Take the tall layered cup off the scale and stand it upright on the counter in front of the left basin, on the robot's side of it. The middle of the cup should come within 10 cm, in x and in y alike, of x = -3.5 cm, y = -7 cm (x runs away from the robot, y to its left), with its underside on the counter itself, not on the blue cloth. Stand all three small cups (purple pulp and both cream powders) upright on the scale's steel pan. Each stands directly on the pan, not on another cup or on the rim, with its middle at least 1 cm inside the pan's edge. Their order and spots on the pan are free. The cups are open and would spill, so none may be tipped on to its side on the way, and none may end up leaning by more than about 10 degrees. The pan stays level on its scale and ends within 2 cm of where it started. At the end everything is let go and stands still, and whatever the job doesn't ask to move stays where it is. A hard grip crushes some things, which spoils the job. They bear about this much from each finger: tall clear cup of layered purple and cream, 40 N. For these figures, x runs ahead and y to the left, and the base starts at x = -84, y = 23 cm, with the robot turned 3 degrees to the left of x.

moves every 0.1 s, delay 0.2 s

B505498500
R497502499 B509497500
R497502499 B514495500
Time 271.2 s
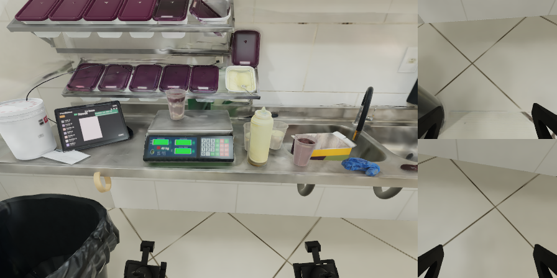C529 R592691360510564576599484501090e583656210 L447692360496564576600509498089e454656210 E500529

R497501499 B518494500
R498501500 B519493500
B519493500
B519493500
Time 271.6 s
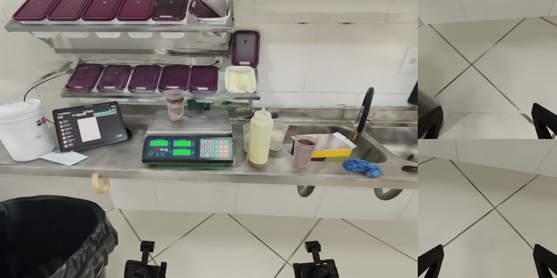C529 R592693360510564576599484501090e582658210 L446695361496564576600509497089e452658211 E500529

B519493500
B519493500
B519493500
B519492500
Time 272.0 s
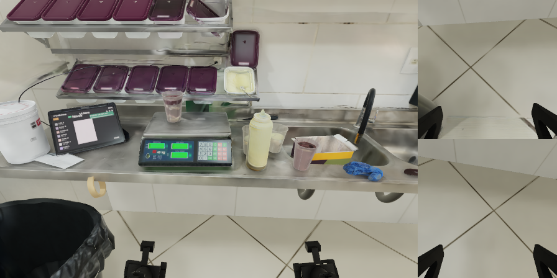C529 R588693363511564576599484499090e577658213 L443695365497564576599509496089e447659215 E500529

B519492500
B519492500
B520493500
B520493500
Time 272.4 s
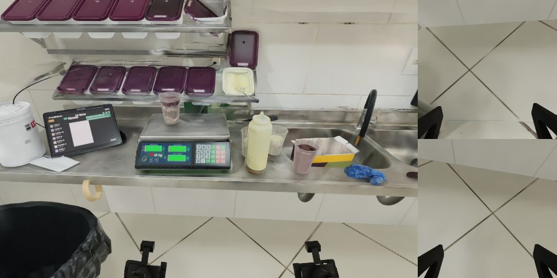C528 R591688362510564576599484501090e581652212 L446689363496564576600509497089e452653213 E500529

B520493500
B519493500
B519493500
B519493500
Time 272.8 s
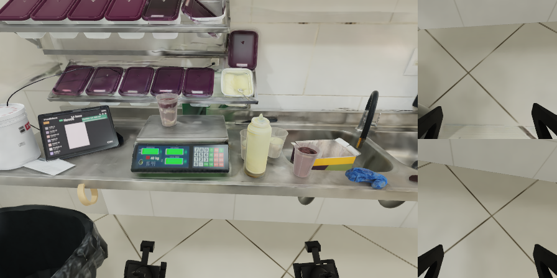C529 R591693362511564576599484500090e579657211 L445694363497564576599509496089e450658213 E500529

B519493500
B519493500
B519493500
B519493500
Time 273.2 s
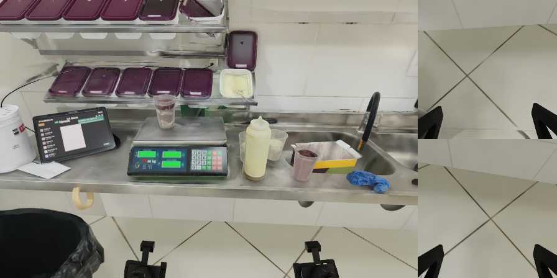C529 R590692364510564576599484500090e580657213 L444694364496564576600509497089e450657214 E500529

B519492500
B519492500
B519492500
B519493500
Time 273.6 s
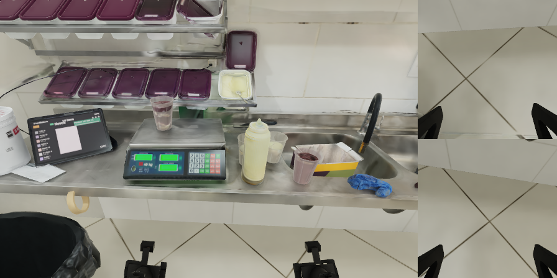C529 R589693361510564576599484500090e578657211 L443694362496564576599509497089e449658212 E500529

B519493500
B519493500
B519493500
B520493500
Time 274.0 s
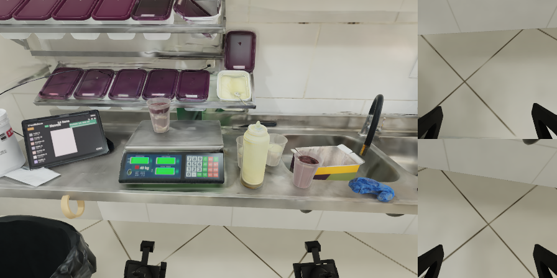C529 R596695362511564576599484500090e586660212 L451697363497564576599509497089e456660213 E500529

B515495500
B510496500
B506498500
hold
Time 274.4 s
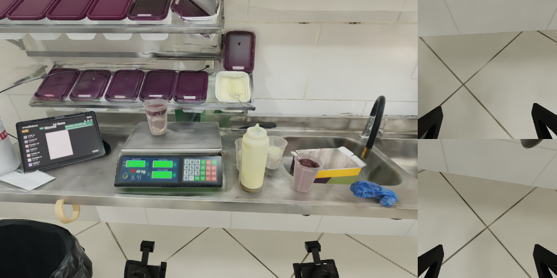C529 R593693360510564576599484501090e583658210 L447695361496564576600509497089e454658210 E500529

hold
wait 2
R499491489
R498481479
R496466472502500501500
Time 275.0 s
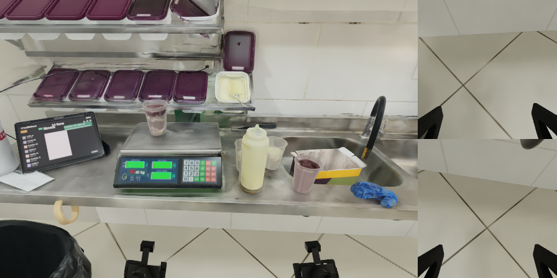C529 R587691359511564576599484500090e576656208 L441693361497564576599509496089e447657211 E500529

R497458470503500501500
R495449475506500502500
R492446480507500502500
R493446485508501502500
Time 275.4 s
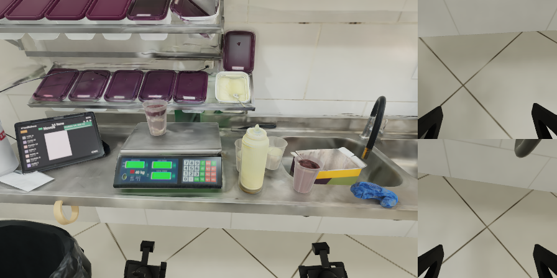C529 R585677350510561579599484500090e576656200 L441693361497564576599509496089e447657211 E500529

R492444488508501503500
R492444490509501504500
R493442492509501503500
R493443494509501503500
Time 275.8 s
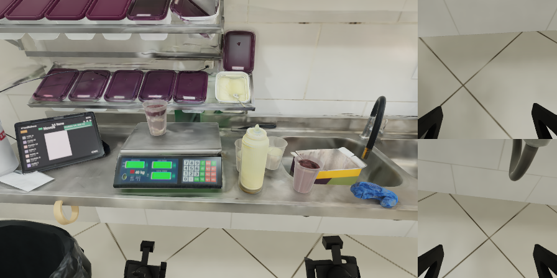C529 R582655344509552585599488498090e574655194 L441693361497564576599509496089e447657211 E500529

R492442496510501504500
R493442498510501504500
R492441499509501503500
R492440501509501503500
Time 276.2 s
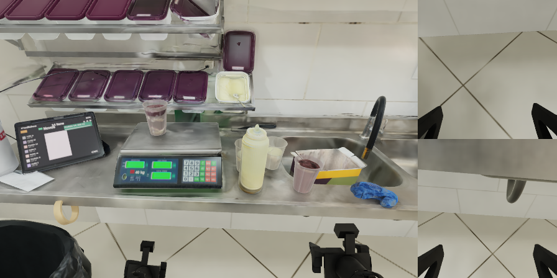C529 R579633342508542591600492495090e570655195 L441693361497564576599509496089e447657211 E500529

R492438502509501503500
R491439504508501503500e573494533
R491439505506500502500e601486542
R491436512504499500500e619476561
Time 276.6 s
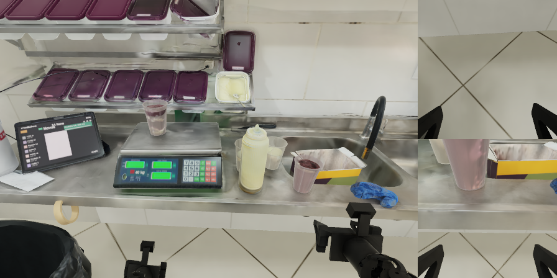C529 R577610342508531595600498492090e569656202 L441693361497564576599509496089e447657211 E500529

R490425517503499499500e619467581
R487424528503498499500e608460595
R487428538502498498500e593456602
R491442545501498497500e577456595
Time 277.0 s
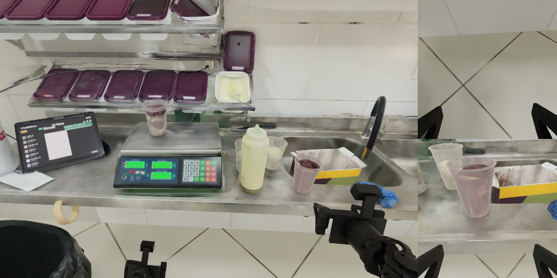C529 R574598345507527596600501492090e588654213 L441693361497564576599509496089e447657211 E500529

R494457548500499497500e561459582
R497469546e548462569
R499477542e537467554
R502484533e528474539
